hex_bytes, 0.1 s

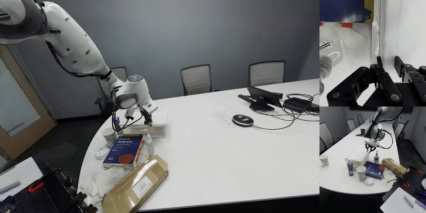R -109 443 637, 3 95 30, 8 -30 95, 29. Camera 587, -5 46 89, 99 10 0

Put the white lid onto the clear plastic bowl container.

804801803800800800FEE
